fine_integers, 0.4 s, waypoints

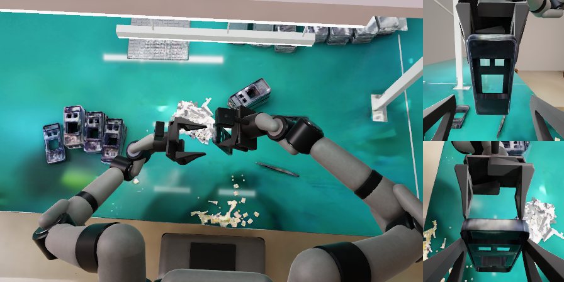R 395 8 234, -3 72 -70, 100 5 1, 54. L 392 60 187, 2 -96 27, -100 -2 0, 75. Camera 76 19 1169, 31 1 -95, 7 -100 1
39484,788,23370,-17048,-17920,-7284,5401,39194,5953,18664,10222,-9933,13436,7482

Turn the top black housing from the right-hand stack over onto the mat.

39003,1021,23927,-16989,-17385,-7692,4415,39421,5503,18865,9747,-9540,13713,7522
